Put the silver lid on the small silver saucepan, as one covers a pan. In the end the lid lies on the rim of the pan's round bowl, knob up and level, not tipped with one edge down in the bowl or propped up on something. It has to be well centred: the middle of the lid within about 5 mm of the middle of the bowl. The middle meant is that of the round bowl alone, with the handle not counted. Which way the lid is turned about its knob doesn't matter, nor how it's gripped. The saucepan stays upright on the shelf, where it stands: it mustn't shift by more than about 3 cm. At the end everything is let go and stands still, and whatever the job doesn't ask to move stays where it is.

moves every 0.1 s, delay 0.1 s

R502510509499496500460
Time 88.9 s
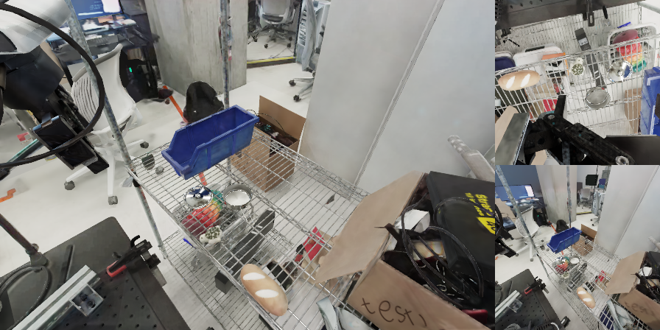C542 R445561324515596522443491582088e363486214

R505520517498493500460
R508530527496489501460
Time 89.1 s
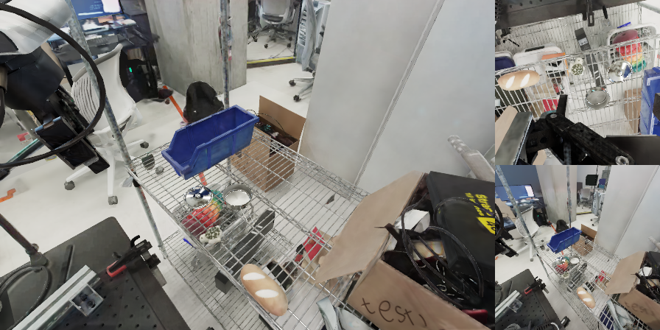C542 R445562325515596522442491581075e365485215

R510537532495486501462
R511540535494485501472
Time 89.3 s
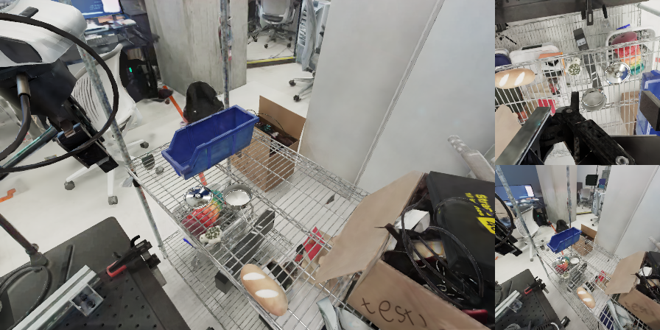C542 R446567329513597521437492577055e369482219

R512539538494484501482
R512537539494484501492
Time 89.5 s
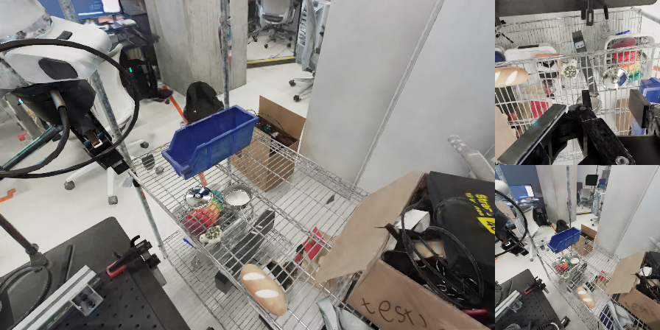C542 R448574333512597520432494573036e374478225

R513536541495484501500
R511526532496488501500
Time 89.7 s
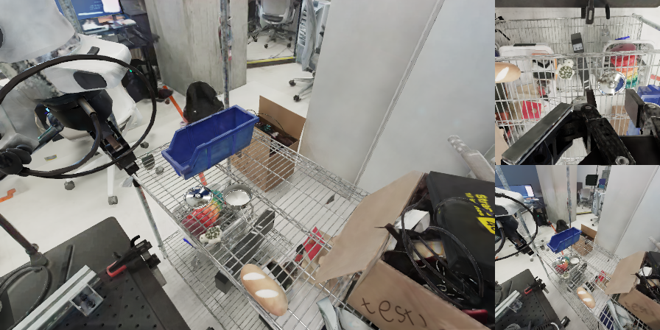C542 R449579337510598518427495568036e380474232

R511526532496488501500
R511527533496487500500
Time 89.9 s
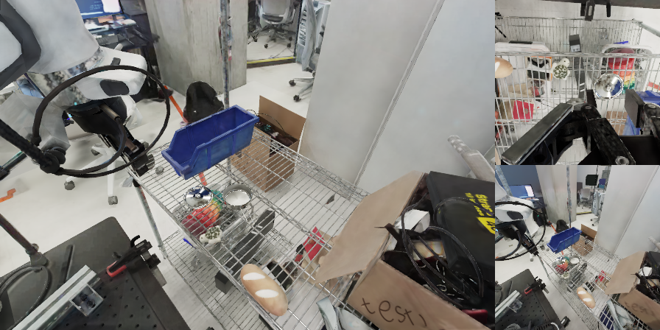C542 R450584341508598517424495564036e386472238

R512531537496485500500
R509525531496488500500
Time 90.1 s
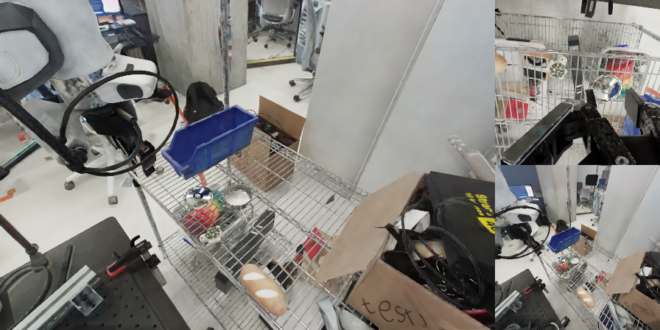C542 R451587345507599515420497559036e390472244

R510528532496488501500
R511529534496487501500
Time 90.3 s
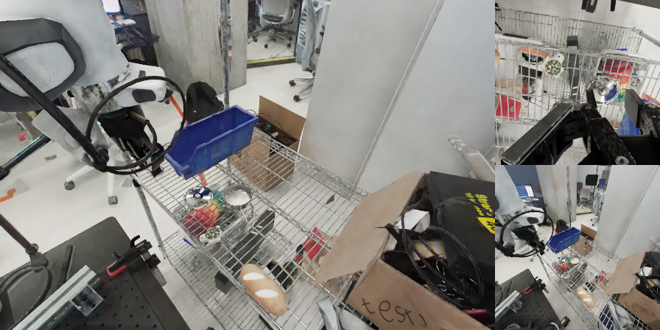C542 R452592348506599514417498555036e395471249

R512532537496486501500
R511526531497489501500
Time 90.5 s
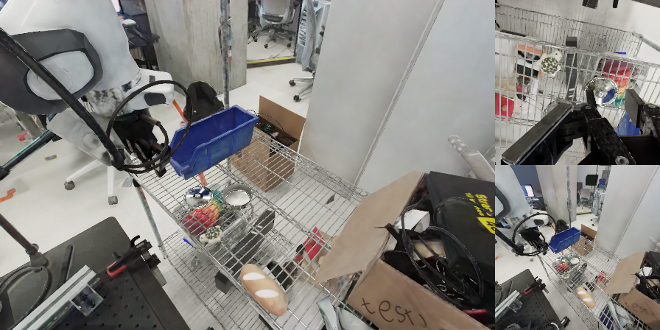C542 R453596352505599512414498550036e400472255

R511529532497488501500
R511531533497487500500
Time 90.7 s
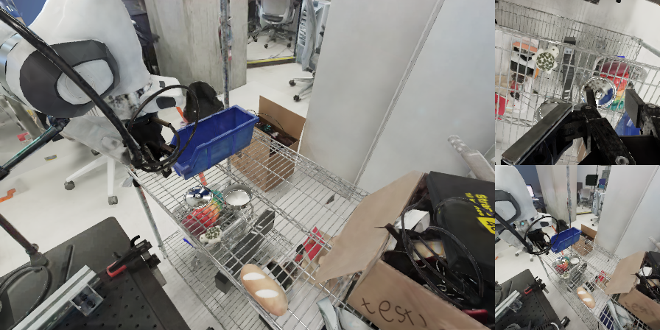C542 R454600356504599511411498546036e404473261

R512534536496485500500
R509528530497489500500
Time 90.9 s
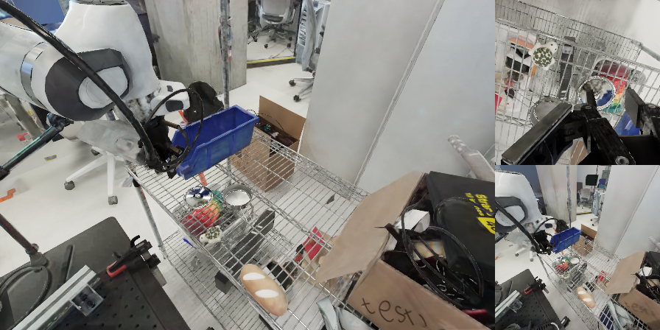C542 R456605359503600509408499540036e409474266

R510530531497488501500
R511533532497487501500
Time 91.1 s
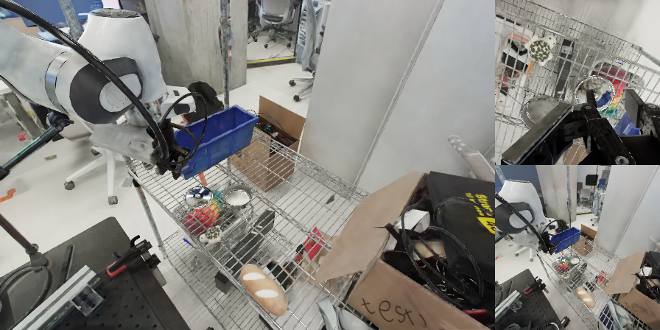C542 R456609363502600507407500536036e413476271

R512536535496486500500
R510529530497489500500
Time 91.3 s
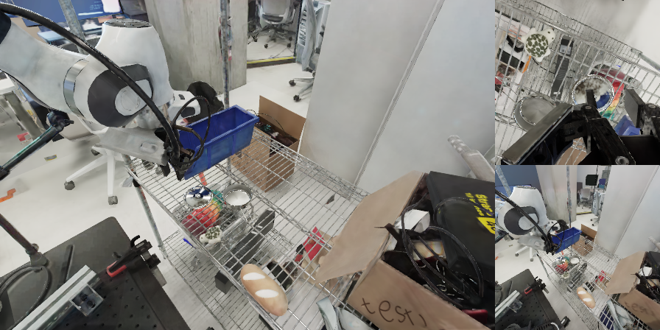C542 R458614366502600506405500530036e417479276

R510532530497488500500
R511534530497487501500
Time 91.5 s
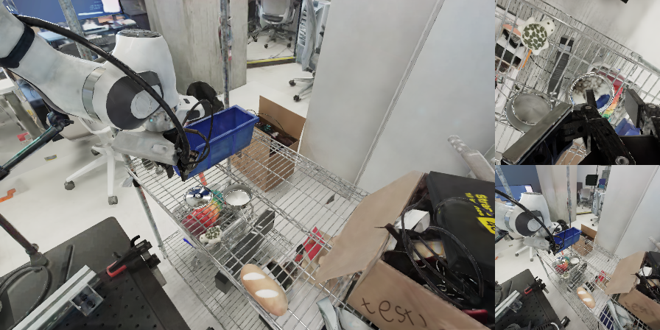C542 R458619369501600504403500525036e420482281

R513538532497486500500
R511530526497489500500
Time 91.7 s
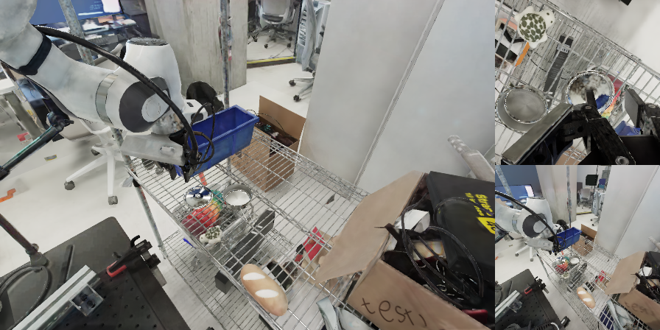C542 R459623373500600503402500519036e423485285

R511534526497491500500
R512534525498493500500
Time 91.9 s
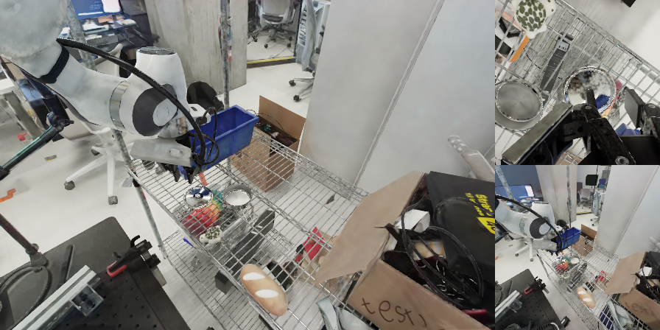C542 R460628376500600502401500515036e426489289

R512533524498494500500
R512529522499495499500
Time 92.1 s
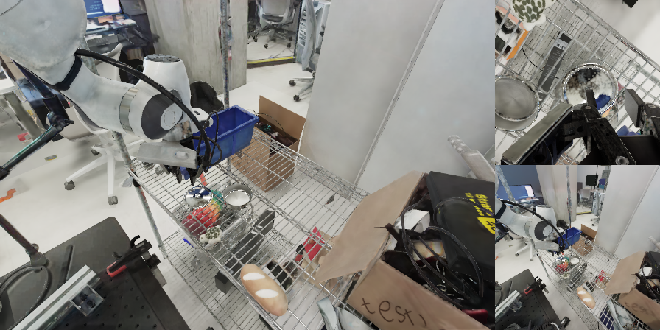C542 R460633378499600501401499512036e429493293

R511526520499496499500
R510522517500497499500
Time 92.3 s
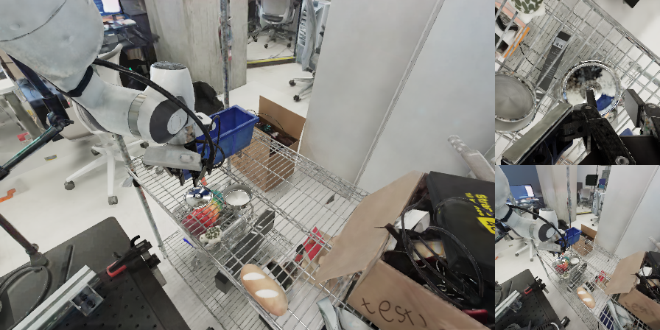C542 R461637380499600500401499511036e430496296

R509518515
R509515513
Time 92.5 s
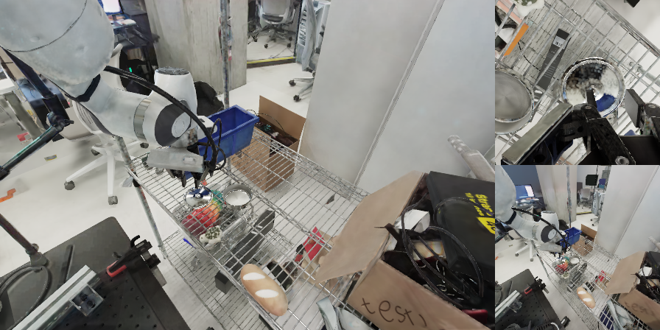C542 R462640382498600500401498511036e432498298

R509512512
R508510511
